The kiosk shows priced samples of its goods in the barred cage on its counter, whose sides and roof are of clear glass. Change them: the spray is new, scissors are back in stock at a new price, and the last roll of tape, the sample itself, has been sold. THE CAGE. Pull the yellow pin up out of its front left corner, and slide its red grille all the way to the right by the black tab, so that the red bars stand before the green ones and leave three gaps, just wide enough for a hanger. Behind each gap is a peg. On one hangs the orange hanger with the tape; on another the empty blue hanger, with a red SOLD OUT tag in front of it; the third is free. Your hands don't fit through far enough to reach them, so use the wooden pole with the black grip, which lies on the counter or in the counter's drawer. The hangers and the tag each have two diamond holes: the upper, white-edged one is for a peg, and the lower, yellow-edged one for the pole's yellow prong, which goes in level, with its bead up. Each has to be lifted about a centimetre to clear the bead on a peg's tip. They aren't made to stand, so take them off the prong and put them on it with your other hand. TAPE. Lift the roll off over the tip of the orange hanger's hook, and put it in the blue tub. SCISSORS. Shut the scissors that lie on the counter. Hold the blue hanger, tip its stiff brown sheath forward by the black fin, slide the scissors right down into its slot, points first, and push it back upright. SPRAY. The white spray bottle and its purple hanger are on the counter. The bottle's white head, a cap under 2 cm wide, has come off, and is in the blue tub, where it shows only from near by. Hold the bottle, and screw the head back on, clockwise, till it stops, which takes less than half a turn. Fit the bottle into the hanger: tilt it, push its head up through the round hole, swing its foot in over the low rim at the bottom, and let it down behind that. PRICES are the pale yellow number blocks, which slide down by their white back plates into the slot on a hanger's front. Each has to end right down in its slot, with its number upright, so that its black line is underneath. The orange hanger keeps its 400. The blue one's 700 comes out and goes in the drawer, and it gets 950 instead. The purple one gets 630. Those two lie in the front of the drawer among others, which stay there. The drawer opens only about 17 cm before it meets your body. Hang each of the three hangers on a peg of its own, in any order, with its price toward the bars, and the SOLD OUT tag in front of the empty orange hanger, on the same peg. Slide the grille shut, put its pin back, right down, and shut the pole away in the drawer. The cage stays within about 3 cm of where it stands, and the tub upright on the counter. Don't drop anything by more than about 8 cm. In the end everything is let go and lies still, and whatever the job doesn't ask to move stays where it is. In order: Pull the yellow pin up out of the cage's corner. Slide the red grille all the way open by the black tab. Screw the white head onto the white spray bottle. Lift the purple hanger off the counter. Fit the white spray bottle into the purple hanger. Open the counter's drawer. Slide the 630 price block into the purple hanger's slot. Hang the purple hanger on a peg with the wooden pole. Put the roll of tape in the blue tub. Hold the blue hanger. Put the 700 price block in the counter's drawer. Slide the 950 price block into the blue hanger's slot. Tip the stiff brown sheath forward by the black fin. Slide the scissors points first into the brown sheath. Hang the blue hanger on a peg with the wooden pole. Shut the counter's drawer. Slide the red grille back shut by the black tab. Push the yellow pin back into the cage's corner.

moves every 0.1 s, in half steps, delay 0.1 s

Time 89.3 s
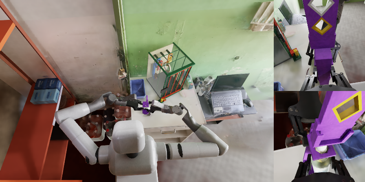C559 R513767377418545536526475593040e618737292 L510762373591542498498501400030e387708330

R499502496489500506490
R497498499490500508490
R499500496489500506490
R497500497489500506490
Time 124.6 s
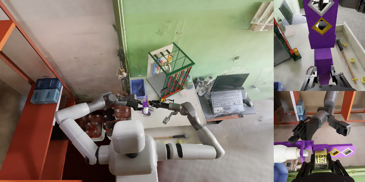C559 R517744373402499520500400499025e617746289 L510762373591542498498501400030e387708330

R500502500500500500518
R500502500500500500518
R500500500498500501515
R500496500
hold
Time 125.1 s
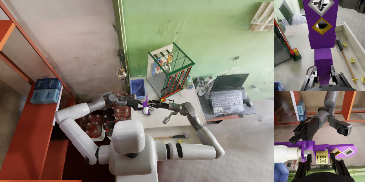C559 R517744373402500520500400499042e617746289 L510762373591542498498501400030e387708330

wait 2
R509498501
R517498501
R519500500
R517500501
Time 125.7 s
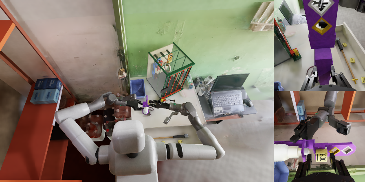C559 R519744373402500520500400500042e617746288 L510762373591542498498501400030e387708330

R515500501
R513498502
R509498501e504486499
R509498501e504484501
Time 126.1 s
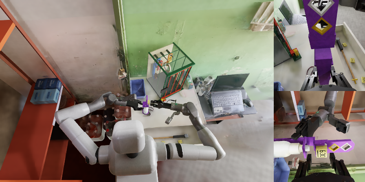C559 R521744373402499520501400500042e617745287 L510762373591542498498501400030e387708330

R511502501
R511502501
R511500501
R511500501
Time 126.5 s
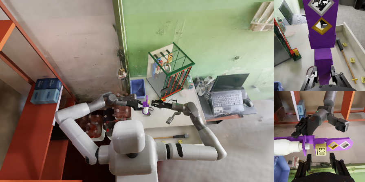C559 R523744373402499520501400500042e617744287 L510762373591542498498501400030e387708330

R509500501
R509500501e502488499
R510500499e504486499
R510502499
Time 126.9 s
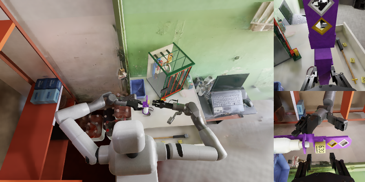C559 R525744373402499520501400500042e617743286 L510762373591542498498501400030e387708330

R509502501
R509500501
R508498499
R506500500
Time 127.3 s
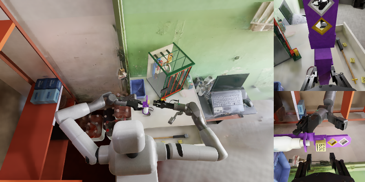C559 R526744373402500520500400500042e618742285 L510762373591542498498501400030e387708330

hold
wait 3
L494502502e499502498
L482508508499506498490e497502499
L462518513499512496490e498504501
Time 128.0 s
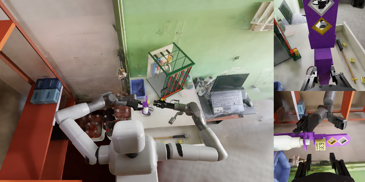C559 R527744373402499520501400500042e618742285 L509762372591541496495500400030e387709330

L441530520499514496490e498506501
L425540517499516498490e498508501
L414546514501518502490e498508501
L414548508499518504490e498508501
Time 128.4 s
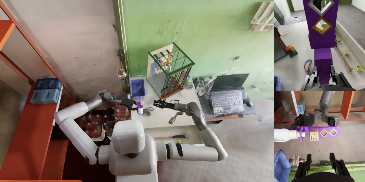C559 R527744373402499520501400500042e618742285 L497768374591539485483500401030e386709330

L425542504500514506490e498506501
L451528504501508504490e500504500
L479512505e500502500
L494504502
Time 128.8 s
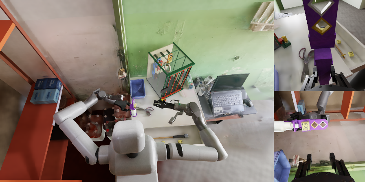C559 R527744373402499520501400500042e618742285 L485775374588542477474500403030e386710330

hold
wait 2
R500504500497500499500e501496504
R500520500490498497500e502490506
R502542499478498497500e503484508
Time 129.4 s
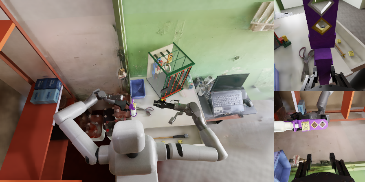C559 R527745373402500520500400501042e618742285 L485775375588542477474500403030e386710330

R505562496467498496500e505478509
R511582490459498493500e505472509
R517600482451498491500e506466511
R525610473444498491500e505462515
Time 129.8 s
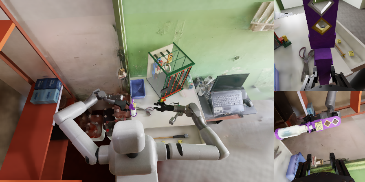C559 R528758371402508518497403526042e619737287 L485775375588542477474500403030e386710330

R533618461441498488500e504458518
R543616452439500487500e502454518
R552612442439502487500e501450521
R564610432438504485500e499452522
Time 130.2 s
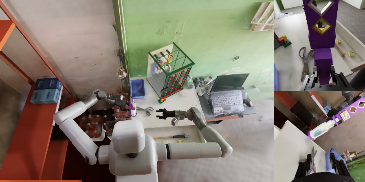C559 R536781363403521511491424564042e619729290 L485775375588542477474500403030e386710330

R574594431440506485500e498454520
R579582429442506486500e495454523
R584574423446508484500e493456523
R586560422451508485500e493458522
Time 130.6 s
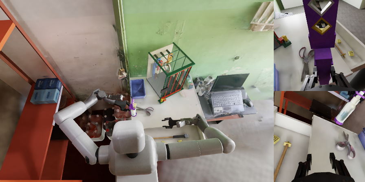C559 R552801347406534503489462592042e618719295 L485775375588542477474500403030e386710330

R584542429457508485500e492462520
R579532440463510485500e491466518
R569522447470510487500e492470515
R557512457477506489500e492476513
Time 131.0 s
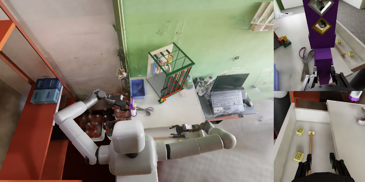C559 R568807334409542499494489599042e617712298 L485775375588542477474500403030e386710330

R544506468483504493500e495484510
R527504480490504495500e496490506
R512504492e499496503
hold
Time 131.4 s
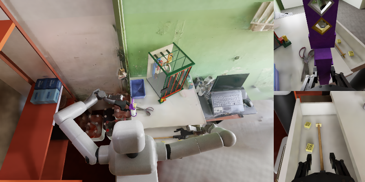C559 R574808330411545497496497600042e616709300 L485775375588542477474500403030e386710330

hold
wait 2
R501508502500498500500e503512495
R501532504501492497500e511540482
R507558508500490494500e518574464
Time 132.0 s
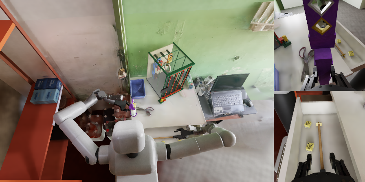C559 R574811330412547495492497600042e617714297 L485775375588542477474500403030e386710330

R518572517501494491500e517596452
R529572522501502489500e509600446
R529558524499510490500e501584453
R523536518500508494500e499556465
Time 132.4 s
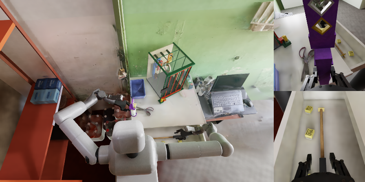C559 R579825333416554493491500600042e619729290 L485775375588542477474500403030e386710330

R513516502e498526482
R502504499
hold
hold
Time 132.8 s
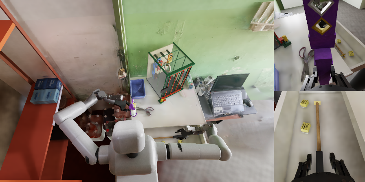C559 R581827333416554494493500600042e619734286 L485775375588542477474500403030e386710330

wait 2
R497512499
R495524497
R492528503
R492526503
